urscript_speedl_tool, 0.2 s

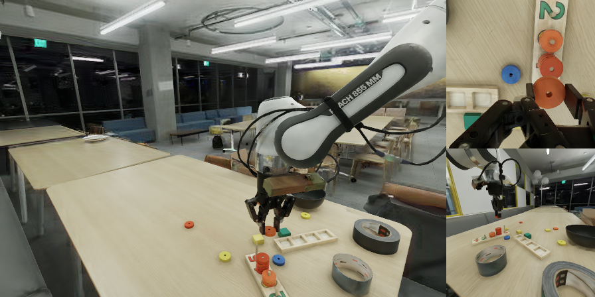R 120 361 517, 0 100 -2, -96 -1 -28, 36. Camera 500, 0 25 97, 100 2 0

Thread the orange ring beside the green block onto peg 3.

speedl(in_tool([0.105, 0.042, 0.082, 0.02, 0.03, 0.00]), a=5)
rq_move(254)
